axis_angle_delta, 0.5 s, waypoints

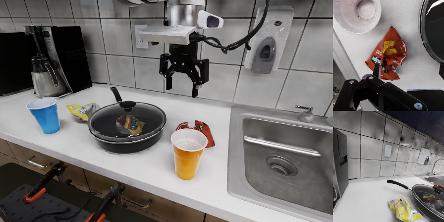R 443 -204 194, 0 0 -100, 34 94 0, 87. Camera 3 -312 370, 84 29 -46, 34 -94 1

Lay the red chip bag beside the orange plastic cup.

position: -6.1 4.2 6.7; rotation: 0.02 -0.01 1.00 18.8
